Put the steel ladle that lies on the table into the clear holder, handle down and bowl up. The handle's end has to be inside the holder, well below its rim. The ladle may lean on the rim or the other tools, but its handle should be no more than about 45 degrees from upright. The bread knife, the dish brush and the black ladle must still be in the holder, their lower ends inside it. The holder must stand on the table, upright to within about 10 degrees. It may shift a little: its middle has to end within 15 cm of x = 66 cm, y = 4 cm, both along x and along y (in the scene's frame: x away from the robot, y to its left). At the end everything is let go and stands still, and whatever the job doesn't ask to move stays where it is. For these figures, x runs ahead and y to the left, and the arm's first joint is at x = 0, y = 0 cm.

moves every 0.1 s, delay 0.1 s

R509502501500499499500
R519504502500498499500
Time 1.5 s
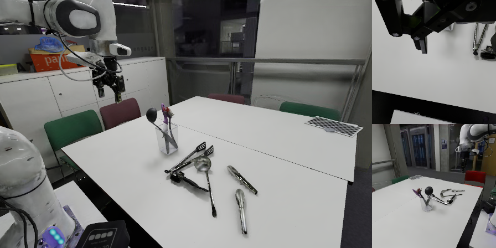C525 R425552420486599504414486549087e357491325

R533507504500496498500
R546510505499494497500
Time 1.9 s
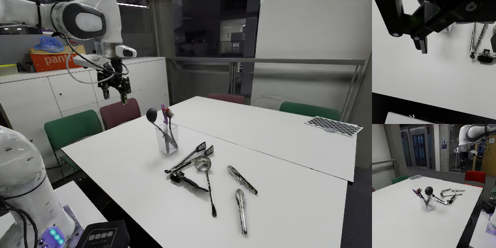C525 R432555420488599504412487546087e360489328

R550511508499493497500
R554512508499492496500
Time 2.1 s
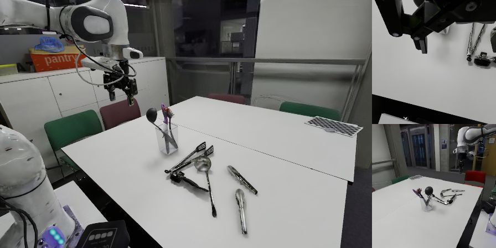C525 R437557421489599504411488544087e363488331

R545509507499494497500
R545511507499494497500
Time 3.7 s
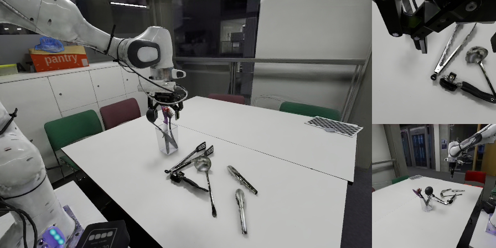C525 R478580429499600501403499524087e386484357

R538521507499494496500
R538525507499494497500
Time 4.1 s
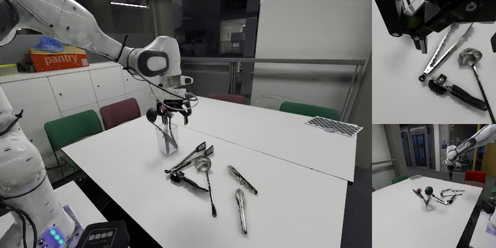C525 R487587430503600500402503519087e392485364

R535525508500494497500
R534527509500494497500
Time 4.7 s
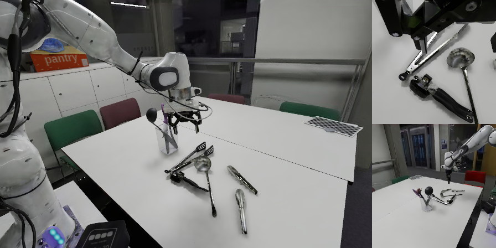C525 R498601433508600499401508509087e401489374

R530533510501493497500
R531537511501492496500
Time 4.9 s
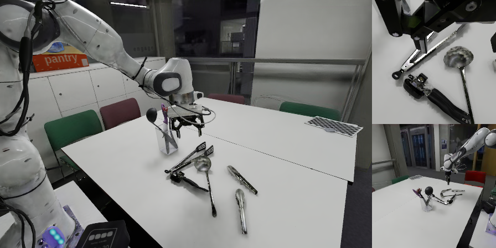C525 R501606434509600499401509506087e404491377

R526531510501493497500
R523530510501495497500
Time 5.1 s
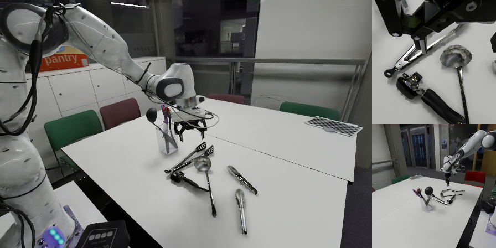C525 R505611434511599499401511503087e406493380

R520526510501496498500
R518523510501496498500
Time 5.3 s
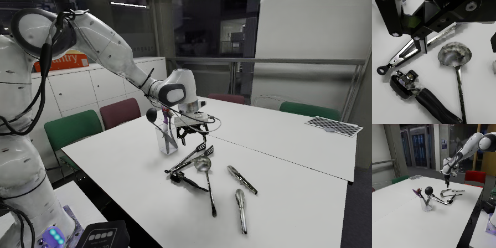C525 R507616435512599499401512501087e409495383

R516520509501497499500
R515515508502497499500
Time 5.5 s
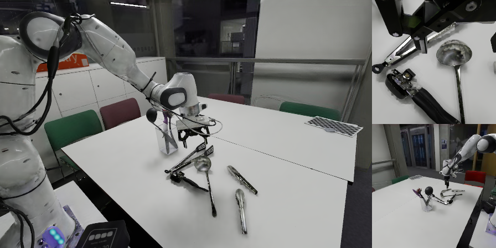C525 R508620436513599498401513499087e411497385

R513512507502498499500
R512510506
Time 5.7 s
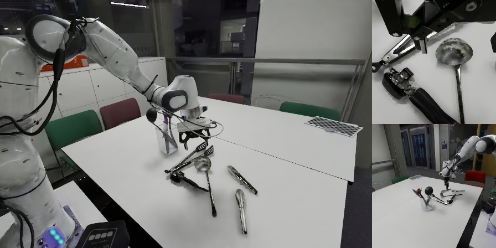C525 R509622436513599498401513499087e412498386

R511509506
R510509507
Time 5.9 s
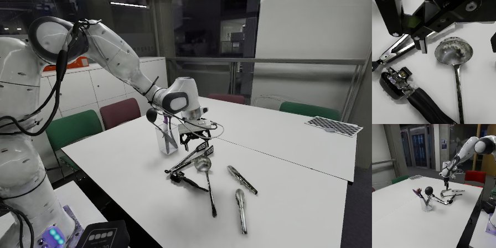C525 R509624436513599498401513498087e413499387

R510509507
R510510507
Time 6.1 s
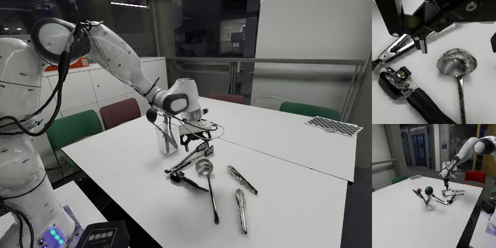C525 R510625437513599498401513498087e414500388

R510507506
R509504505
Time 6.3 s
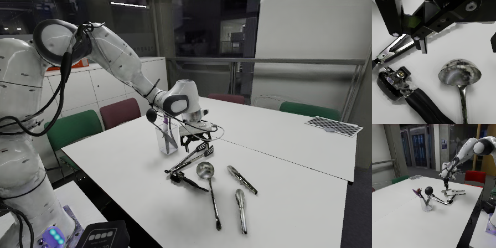C525 R510626437513599498401513498087e414500388

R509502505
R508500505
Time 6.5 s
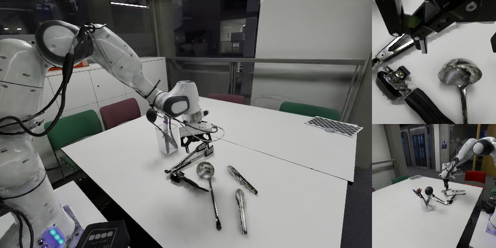C525 R510627437513599498401513498087e415501389

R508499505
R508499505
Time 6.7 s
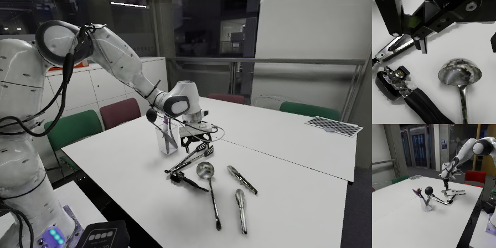C525 R510627437513599498401513498087e415501389

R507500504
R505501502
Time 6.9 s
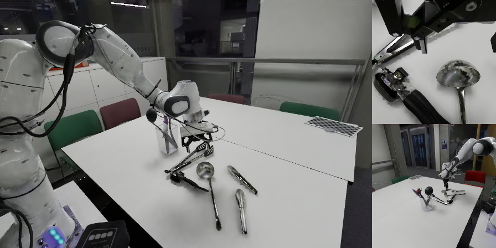C525 R511627438513599499401513498087e415501389

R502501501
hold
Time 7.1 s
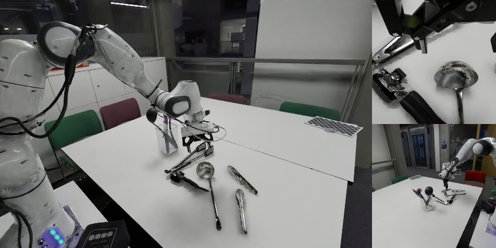C525 R512627438513599500401513498087e416502389

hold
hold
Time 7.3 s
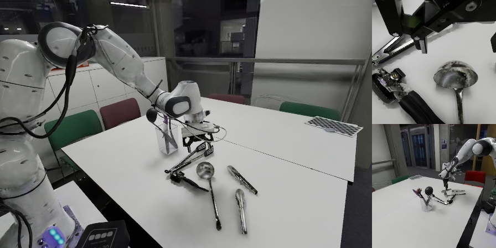C525 R512627438513599500401513497087e416502389

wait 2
R502503493500500500460
R504507486500500500460
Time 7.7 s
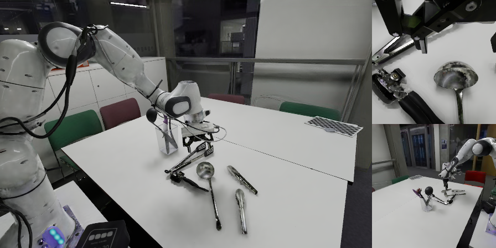C525 R512627438513599500401513497086e416502389

R508515476500500500460
R510521468500500500460
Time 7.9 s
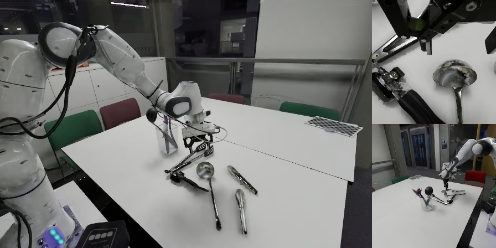C525 R513628437514599500401514497071e417502389

R510526464500499500469
R509529464500499500478
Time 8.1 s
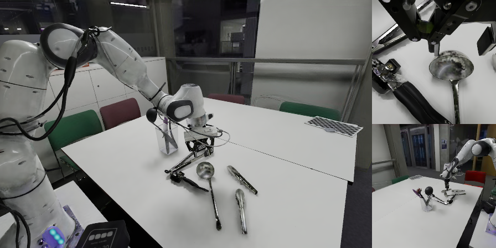C525 R516631432514599500401514497052e418503388

R509531467500499500488
R508532470
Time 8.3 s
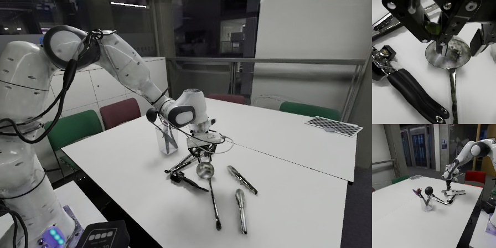C525 R518635426514599500401514497036e421504387

R508535476
R507537480500498500500
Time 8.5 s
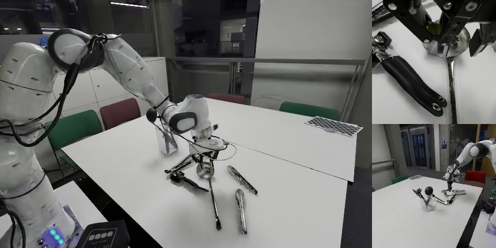C525 R520640422514599500401514497035e424506387

R504528488
R504526493
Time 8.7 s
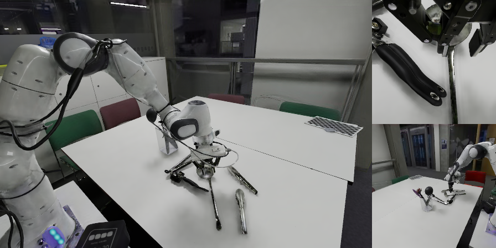C525 R521645418514599500401514496035e427509387

R504524497
R504518500
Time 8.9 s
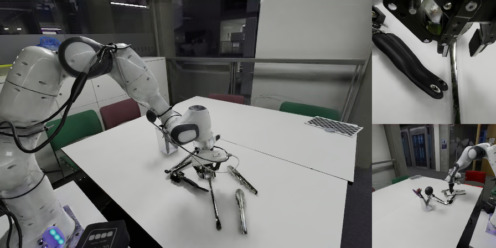C525 R521649417513599500401513496035e429511387

R504518500
R504517500
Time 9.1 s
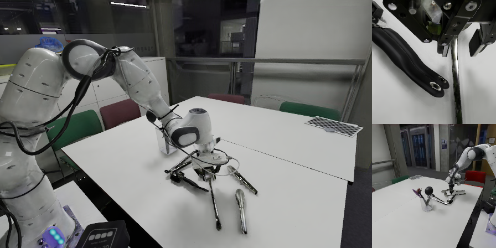C525 R521652417513599500401513496035e430512388

R503514501
R503513501
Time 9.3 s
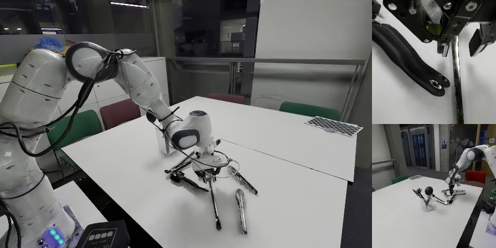C525 R522654416513599500401513496035e431514388

R503511501
R503510501
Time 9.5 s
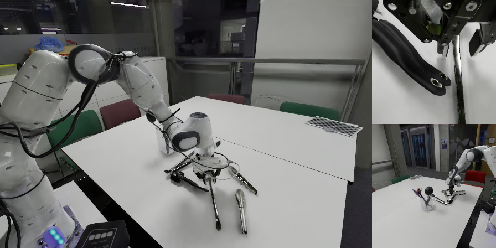C525 R522656416513599500401513496035e432515389

R502509501
R502510501
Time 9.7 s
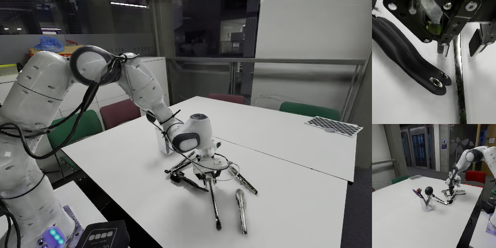C525 R522657416513599500401513496035e433516389

R502509501
R502509501
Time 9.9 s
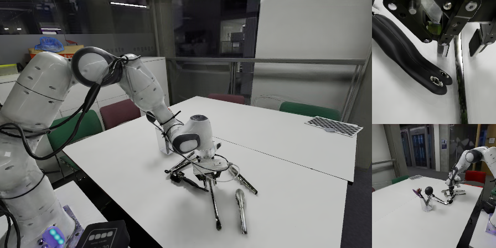C525 R522659416513599500401513496035e433517389

R501506501
R501504501
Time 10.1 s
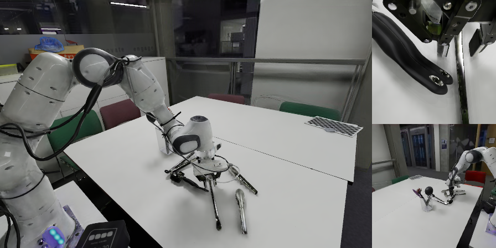C525 R522659416513599500401513496035e434517389

R501504501
R501504501
R501504501
R500504501
R500504500
R500504500
R500504500
R500502500
R500500500
R500500500500500500464
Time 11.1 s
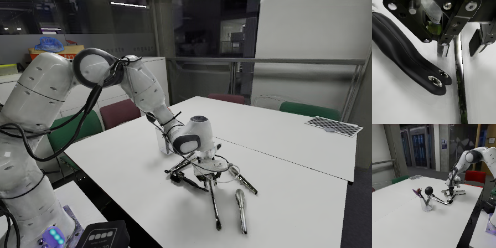C525 R522659417514599500401514495035e434517389

R500500500500500500464
R500501500500500500467
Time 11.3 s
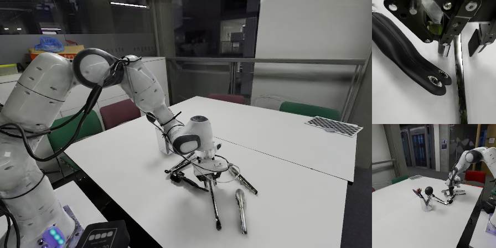C525 R523659417514599501401514495028e434517389

R499498499500500500476
R499497499500500500486
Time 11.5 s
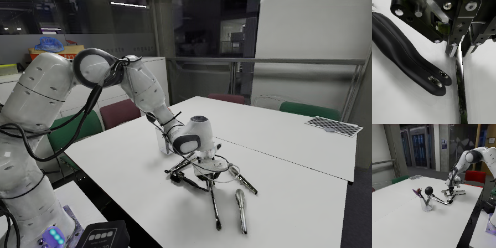C525 R523659417514599501401514495012e434517389

R499497499500500500489
R499497499500500500489
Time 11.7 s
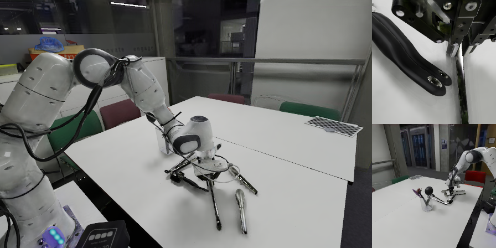C525 R523659417514599501401514495010e434517389

R499497499500500500489
R499497499
R499497499
R499497499
R499497499
R499490499
R498483500
R498469501501500501490
R496456502502499502490
